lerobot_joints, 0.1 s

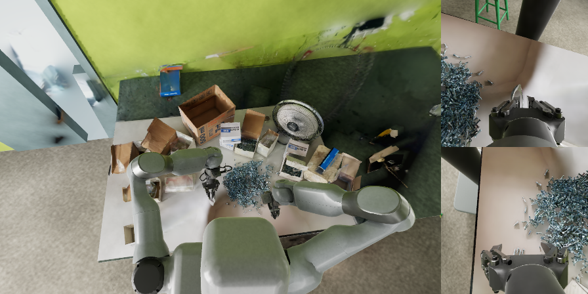R joints 82 45 -144 131 43 -26 -33, 285 -261 109, 0 0 -100, 97 25 0, 89. L joints 143 78 -79 -81 -33 -19 70, 347 47 64, -49 3 -87, -31 93 21, 18. Camera 42 9 1288, 45 -2 -89, -1 -100 1
{"right_j1.pos": 82.4, "right_j2.pos": 44.7, "right_j3.pos": -143.8, "right_j4.pos": 130.8, "right_j5.pos": 42.7, "right_j6.pos": -26.1, "right_j7.pos": -32.9, "right_grip.pos": 100, "left_j1.pos": 143.2, "left_j2.pos": 78.2, "left_j3.pos": -78.6, "left_j4.pos": -80.6, "left_j5.pos": -32.7, "left_j6.pos": -19.0, "left_j7.pos": 69.9, "left_grip.pos": 20}

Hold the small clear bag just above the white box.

{"right_j1.pos": 82.4, "right_j2.pos": 44.7, "right_j3.pos": -143.8, "right_j4.pos": 130.8, "right_j5.pos": 42.7, "right_j6.pos": -26.1, "right_j7.pos": -32.9, "right_grip.pos": 100, "left_j1.pos": 143.7, "left_j2.pos": 77.8, "left_j3.pos": -79.2, "left_j4.pos": -80.4, "left_j5.pos": -32.2, "left_j6.pos": -18.9, "left_j7.pos": 70.2, "left_grip.pos": 19}
